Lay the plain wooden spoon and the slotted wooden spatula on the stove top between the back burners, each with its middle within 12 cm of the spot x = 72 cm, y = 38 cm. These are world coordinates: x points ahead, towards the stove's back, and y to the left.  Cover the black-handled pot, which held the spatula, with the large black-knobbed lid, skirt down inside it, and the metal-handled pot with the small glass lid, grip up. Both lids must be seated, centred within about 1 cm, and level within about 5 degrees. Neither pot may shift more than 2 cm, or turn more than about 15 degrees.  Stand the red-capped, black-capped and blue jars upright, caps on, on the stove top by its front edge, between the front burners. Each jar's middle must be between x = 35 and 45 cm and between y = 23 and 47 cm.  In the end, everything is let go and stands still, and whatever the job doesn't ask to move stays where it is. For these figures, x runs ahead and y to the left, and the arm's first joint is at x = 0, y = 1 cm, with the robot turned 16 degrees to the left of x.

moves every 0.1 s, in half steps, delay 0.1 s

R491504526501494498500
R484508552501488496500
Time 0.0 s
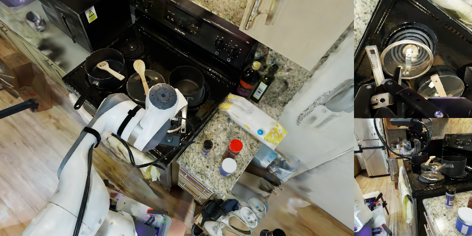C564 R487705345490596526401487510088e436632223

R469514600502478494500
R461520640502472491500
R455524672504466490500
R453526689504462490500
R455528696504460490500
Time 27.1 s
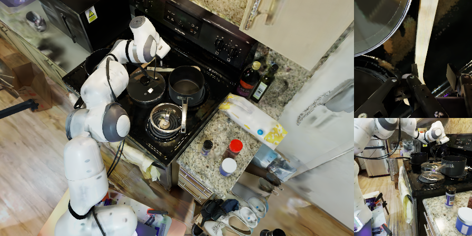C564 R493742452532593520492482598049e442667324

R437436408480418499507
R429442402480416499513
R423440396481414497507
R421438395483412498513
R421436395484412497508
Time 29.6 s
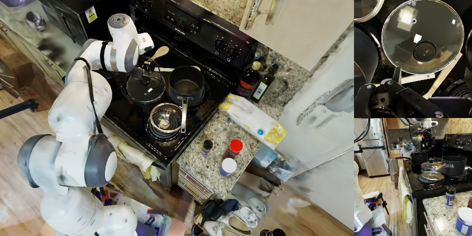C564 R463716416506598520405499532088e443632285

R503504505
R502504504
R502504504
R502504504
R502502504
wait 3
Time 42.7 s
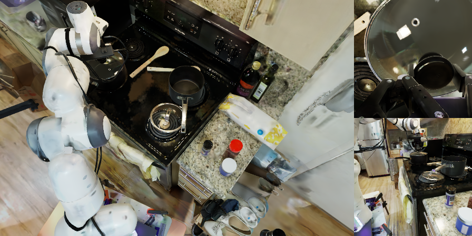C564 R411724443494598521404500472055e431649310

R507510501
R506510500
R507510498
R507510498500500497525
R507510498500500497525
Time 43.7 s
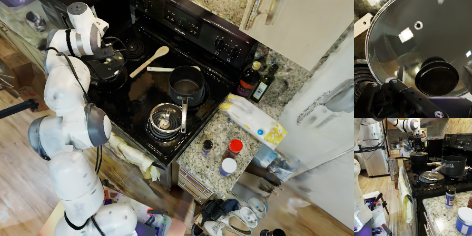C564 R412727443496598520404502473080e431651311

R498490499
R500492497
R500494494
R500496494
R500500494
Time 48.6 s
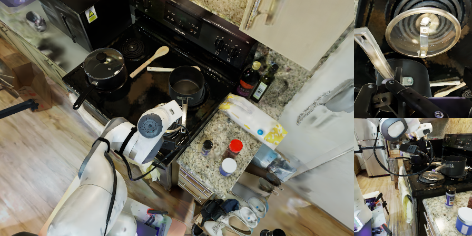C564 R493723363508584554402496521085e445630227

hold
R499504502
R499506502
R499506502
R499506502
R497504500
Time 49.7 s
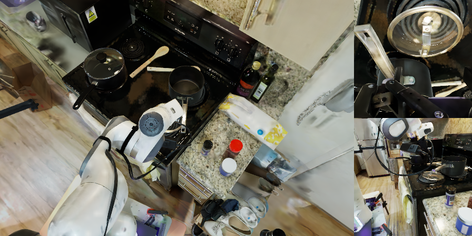C564 R494723363508584553402496520085e446630228

hold
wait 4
R498502511489500498490
R496506523478500495490
R495512543461500487473
R500518555449502482480
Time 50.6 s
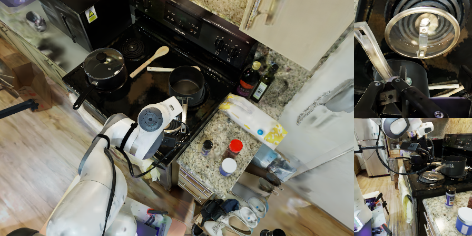C564 R492723364507587549402498518074e445629231

R509532560449502480471
R517544563455504482480
R528566553469504487487
R532582543482504493500
R535590533491504495500
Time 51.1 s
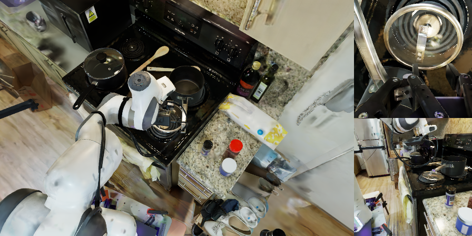C564 R490728373515596525402511516042e444626250

R533590529497504497500
R530582529
R526576528
R523560525505502497500
R520546523505502497500
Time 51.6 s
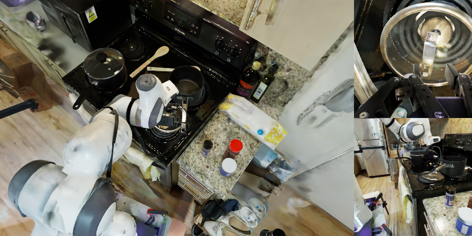C564 R494743376516597520402513516041e447627264

R517528517505502497500
R514514515505502497500
R512504510507502498500
R511502509507502498500
R511502509507502498460
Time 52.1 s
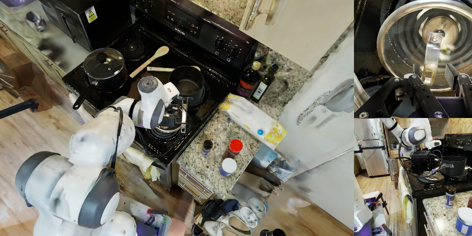C564 R495747377516597520402513516041e448628269

R509502508507502498460
R507504504504502498463
R503504500503502500472
R498504499500502500481
R497504497500500500482
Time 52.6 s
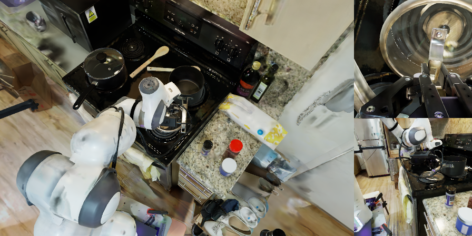C564 R496747379517596522402513517019e448628269

R497504497500500500482
R497504497
R497504497
R497504497
R497504497
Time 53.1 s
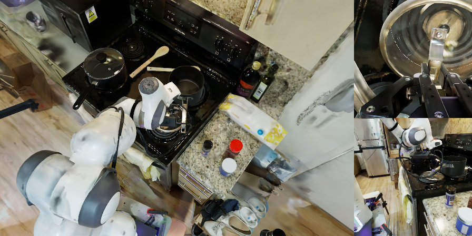C564 R496747379517596522402513517019e448628269

R497504497
R497504497
R497504497
R498504496
R498504496
R498504496
R498504496
R498504496
R487494494
R477482493
R455474491
R437466488
R425450483
R419436480
R438402480
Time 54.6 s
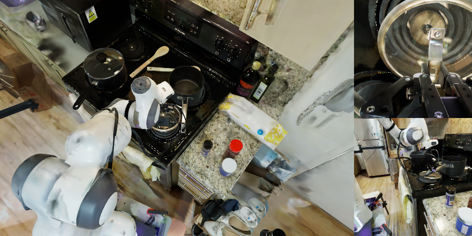C564 R489746379517596523402514517018e447627266

R460370482
R485344487
R498328493
R508328507
R511334518
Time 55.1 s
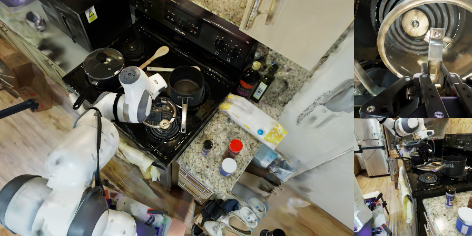C564 R484730378519596522403515518018e444626256

R529350543503494503490
R546364566506488502490
R574396595510482504490
R597424618511478502490
R612454636511478502490
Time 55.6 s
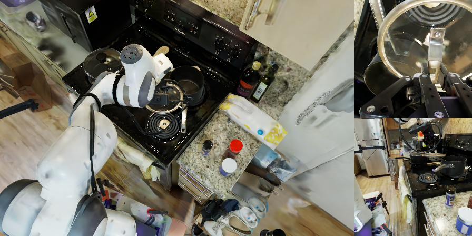C564 R492709385520594527403516516018e444626256

R620468651513478500490
R613474650514478499490
R604474643514480499490
R579468616514482499490
R556462591511486499490
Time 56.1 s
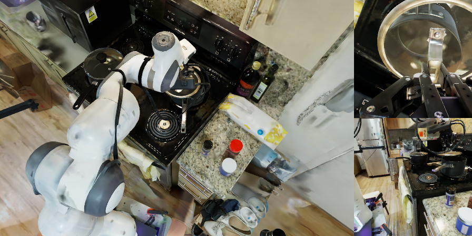C564 R512709405518592534402516507018e450630275

R530456563510488501490
R512452545507490501490
R502452531507492501490
R499452523507494501490
R497456519506494502490
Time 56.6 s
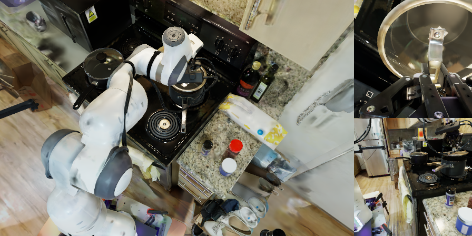C564 R518710413518592536402517505018e453633284

R496456517506494502490
R497462513506494502490
R495476506
R493490499
R493500496
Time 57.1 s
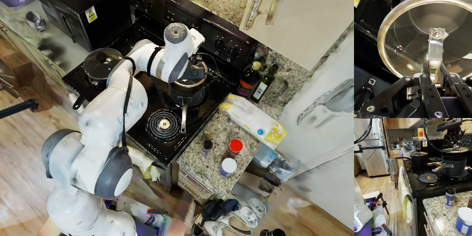C564 R518704416517590540401517503018e453633284

R493502496
R495502496
R498502496
hold
hold
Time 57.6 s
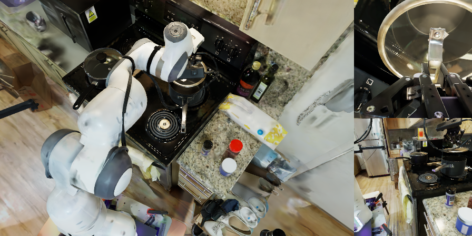C564 R518704415516591539401516502018e453633284

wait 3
R498522499500500506490
R497544500500500513490
R500564500499500510490
R504576501
R509568502
R512554508
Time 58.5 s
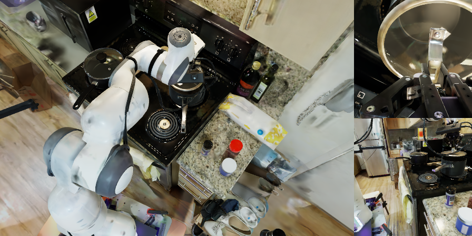C564 R516712414510592538401510502018e454633285

R513536509
R512526510
R511522509505500497490
R511522509505500497490
R511518509505500497490
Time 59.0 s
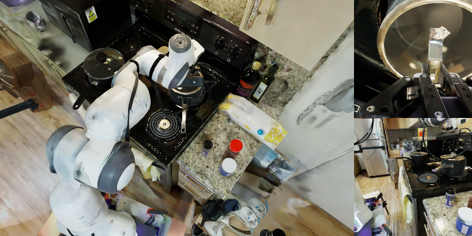C564 R516718414510592537401510502018e454634287

R511514509505500497490
R511512509
R511512509
R511512509505500497530
R511512509505500497530
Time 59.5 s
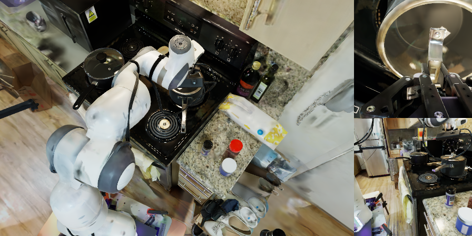C564 R516719415510592538401510502018e454634287

R509512505503500497529
R504514501500500500521
R500512500500500500512
R500508500
hold
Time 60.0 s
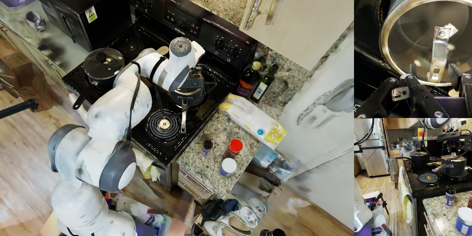C564 R518720416511591540401511502048e455635288

hold
hold
hold
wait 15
R498498499499500502460
R498498499499500502460
